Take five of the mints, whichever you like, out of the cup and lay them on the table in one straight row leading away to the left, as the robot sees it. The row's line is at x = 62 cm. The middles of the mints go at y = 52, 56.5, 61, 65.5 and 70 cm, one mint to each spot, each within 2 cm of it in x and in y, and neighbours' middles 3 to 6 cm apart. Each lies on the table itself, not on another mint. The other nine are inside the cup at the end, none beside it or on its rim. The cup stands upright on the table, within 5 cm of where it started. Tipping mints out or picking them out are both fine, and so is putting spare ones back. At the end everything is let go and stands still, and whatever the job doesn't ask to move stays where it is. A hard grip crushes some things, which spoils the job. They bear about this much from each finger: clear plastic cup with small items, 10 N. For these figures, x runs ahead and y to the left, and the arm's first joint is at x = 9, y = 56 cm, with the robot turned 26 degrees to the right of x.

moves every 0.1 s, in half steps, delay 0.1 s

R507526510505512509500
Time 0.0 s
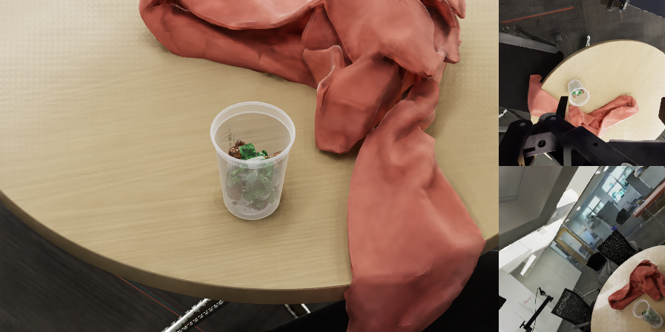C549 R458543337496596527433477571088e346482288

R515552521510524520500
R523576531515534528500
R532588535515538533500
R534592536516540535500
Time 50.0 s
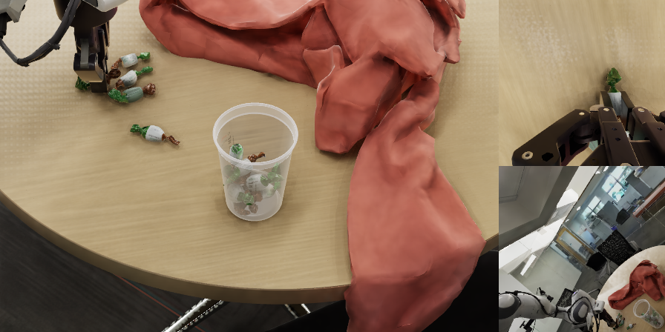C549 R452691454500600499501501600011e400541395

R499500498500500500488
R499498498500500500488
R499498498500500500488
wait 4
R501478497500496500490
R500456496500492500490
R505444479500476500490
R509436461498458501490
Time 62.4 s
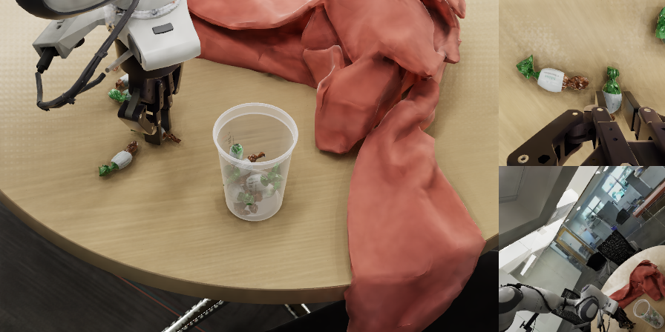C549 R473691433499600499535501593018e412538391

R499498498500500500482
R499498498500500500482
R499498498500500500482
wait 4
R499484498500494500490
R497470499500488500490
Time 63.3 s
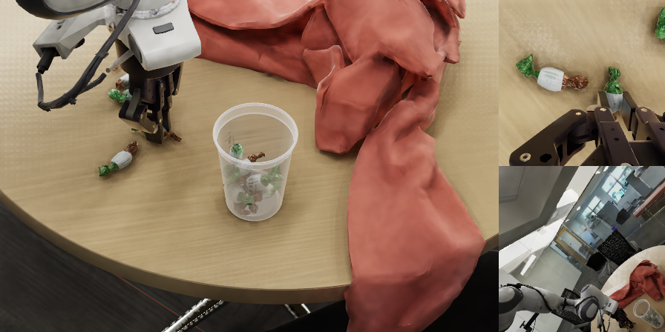C549 R473691433500600499534501594018e412538391

R494462496500472500490
R491454496498462501490
R484456490498454501490
R478458489499450503490
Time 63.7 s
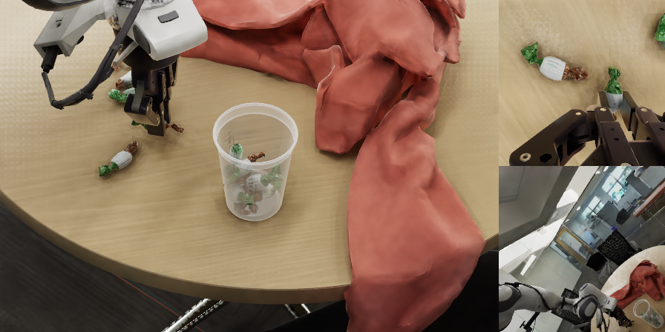C549 R473687433501600499518501598018e412535391

R470466486499450503490
R469472482499450503490
R466478482499448503490
R465484480498448501490
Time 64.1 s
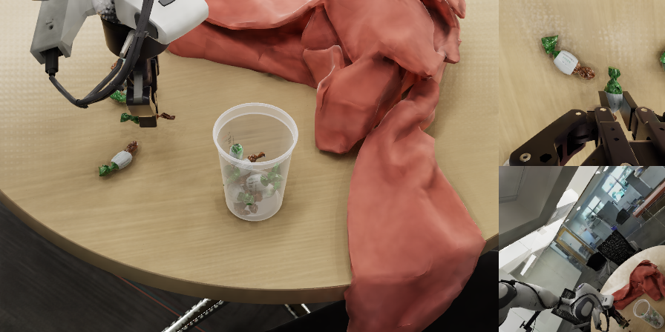C549 R469684432500600499492501600018e412530389

R465486480500448500490
R465488480500448500490
R465488480499448503490
R468488481499450503490
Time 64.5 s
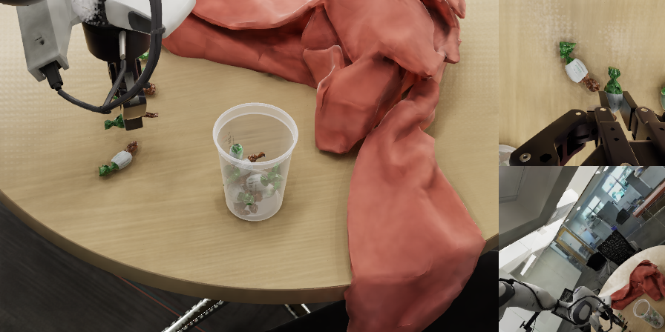C549 R464684431501600499465501594018e413527388

R470488482498450501490
R470488482500450500490
R470494482500448500490
R470498482498448501490
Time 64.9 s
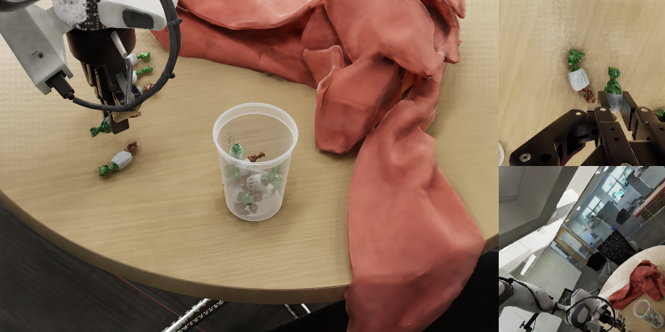C549 R459684429501600499441501581018e414525387

R475506481498448501490
R480512483498450501490
R488520486500462500490
R495530489500474500490
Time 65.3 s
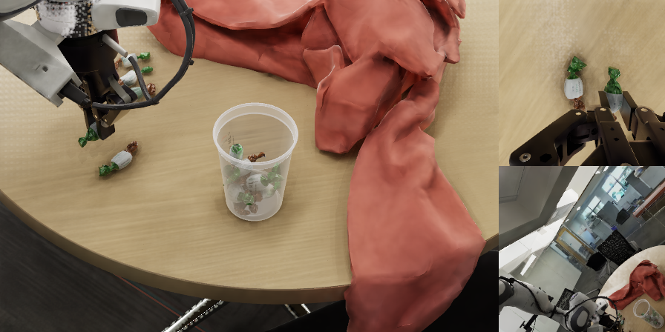C549 R455686428501600499423501563018e416525386

R500534491500486500490
R504538494500492500490
R507532496
R509524500
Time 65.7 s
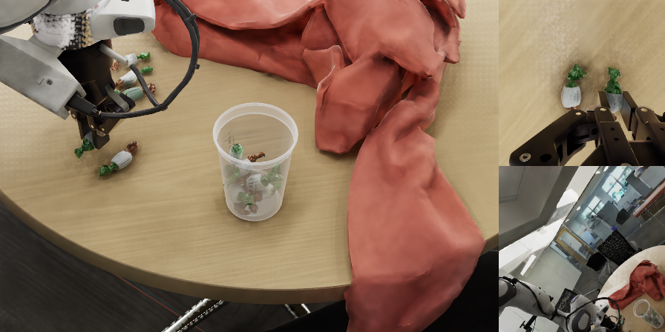C549 R453689426500600499419501558018e417526386

R511518503
R512516505
R513514507
R512514505
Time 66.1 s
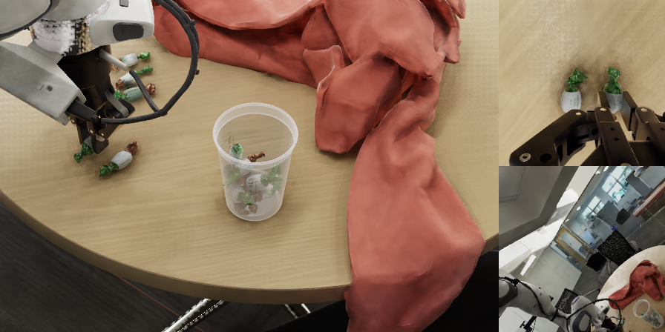C549 R453690426500600499419501558018e418527386

R511514503500500500514
R508510503500500500512
R504504503500502500512
R501498502500502500505
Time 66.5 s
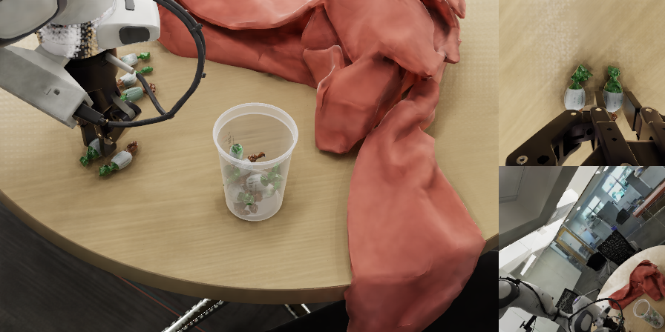C549 R455691427501600499418501558030e418529386

R497474504
R497452504
R501444529498500501507
R507438553498500501507
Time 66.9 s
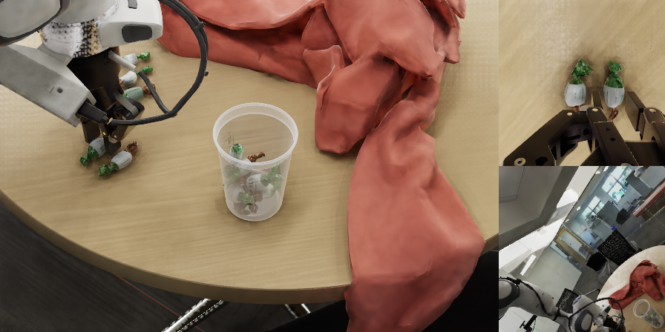C549 R456690429501600501418501558032e418528386

R506442560496502502505
R509458570
R511474575494504501500
R513486574493504499500
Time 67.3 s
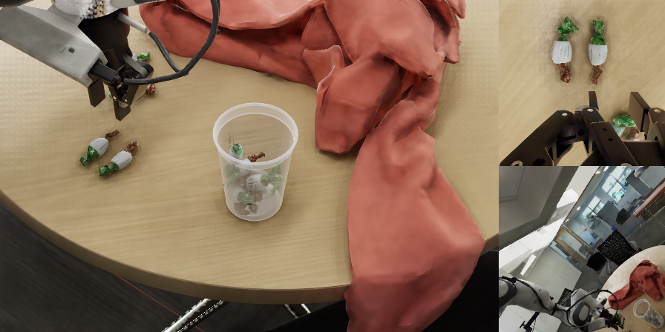C549 R458683440500600502418499557037e416527386

R511498557495504498500
R512506550495504498500
R510508542495504498500
R511506539495504498500
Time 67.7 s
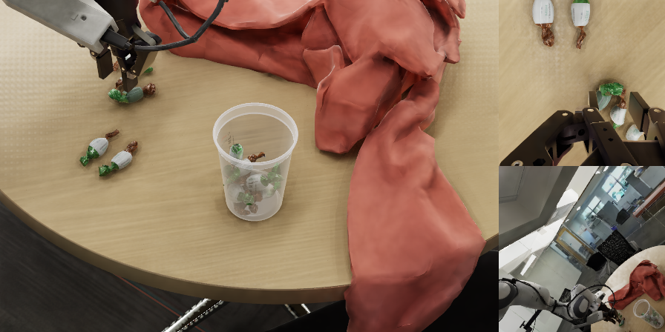C549 R460683449500600502417499556037e415531388

R509504536494506496500
R507502532494506496500
R505500527495504498500
R503498523495504498500
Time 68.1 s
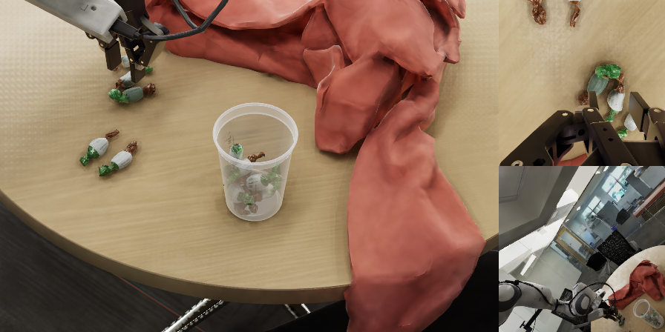C549 R461684454500600502418499557037e415534389

R501498520493504499500
R503498519493504499500
R502496517495504498500
R499496512494504496500
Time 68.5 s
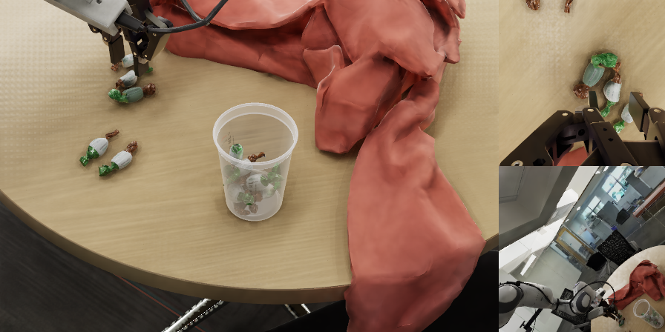C549 R462684457499600502418499557037e415536390

R498496505494504496500
R496496502495504498500
R496496500495504498500
R495494498495504498500
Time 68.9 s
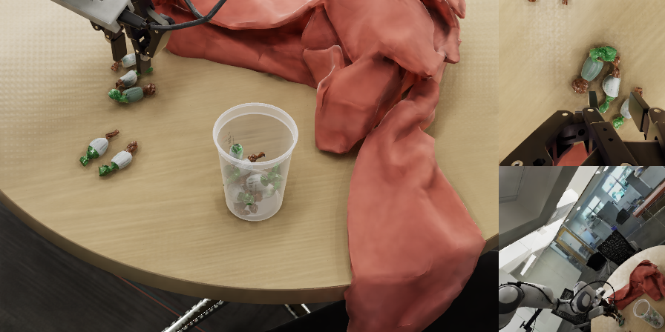C549 R462684458500600502417499556037e414537390

R495494498495506498500
R496494500495504498500
R496494500
R497496499
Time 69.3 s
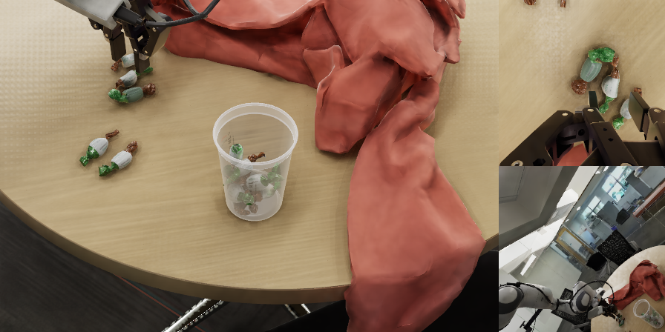C549 R462684458501600499419501558037e413537391

hold
R503500496
R503500496
hold
